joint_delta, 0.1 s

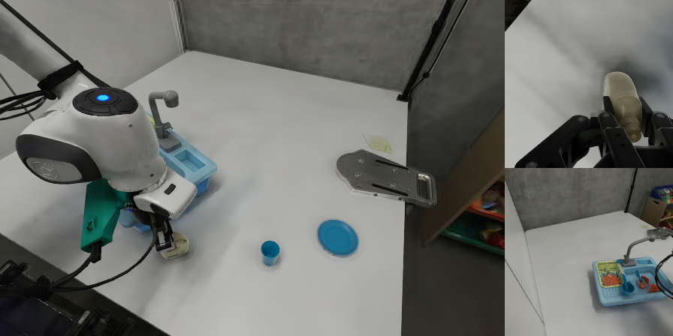R joints 44 45 -42 -141 82 152 -23, 396 -88 61, -1 0 -100, 71 70 -1, 28. Camera 213 -364 567, 65 28 -71, 40 -92 1

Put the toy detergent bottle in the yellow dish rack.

R589393362433355477585473
